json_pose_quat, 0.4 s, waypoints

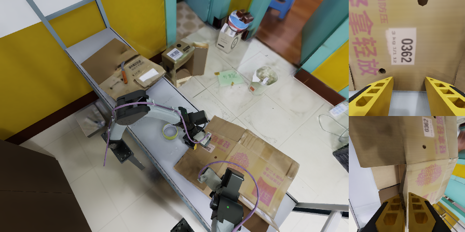R 253 -206 148, 42 8 -90, 89 14 43, 3. L 337 10 29, 8 -54 -84, -99 -16 1, 55. Camera 63 -106 914, 29 33 -90, 75 -66 0
{"right": {"position": [0.253, -0.206, 0.148], "rotation": [0.137, 0.633, 0.743, 0.169], "gripper": 0.003}, "left": {"position": [0.337, 0.010, 0.029], "rotation": [0.188, 0.732, -0.619, 0.212], "gripper": 0.055}}

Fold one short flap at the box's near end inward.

{"right": {"position": [0.271, -0.197, 0.158], "rotation": [0.155, 0.636, 0.726, 0.214], "gripper": 0.000}, "left": {"position": [0.337, 0.004, 0.031], "rotation": [0.196, 0.721, -0.628, 0.217], "gripper": 0.056}}
